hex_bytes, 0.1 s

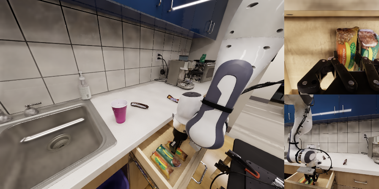R 205 490 330, -1 100 -1, -76 -1 -65, 42. Camera 553, 1 42 91, 100 -3 0

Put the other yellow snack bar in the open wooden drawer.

8017FB801800800800FBC
